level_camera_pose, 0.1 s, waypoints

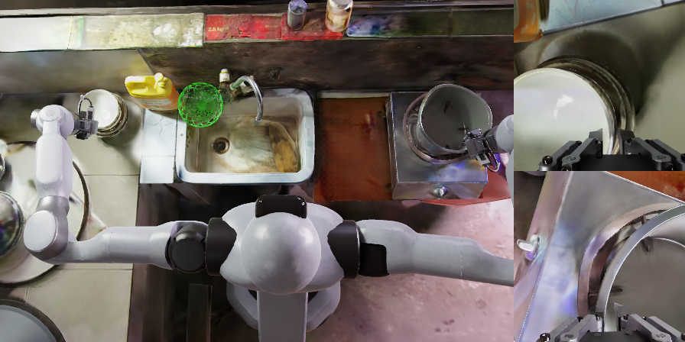R 559 1302 342, -6 99 15, -31 -16 94, 12. L -661 1364 458, -7 96 26, -18 24 -95, 16. Camera 1487, -6 98 21, 100 6 0
R640825335494599515469484594012 L335841365493596526482524405016

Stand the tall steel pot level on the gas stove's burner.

R640826335494599514468485594044 L335841365493596526483524404000
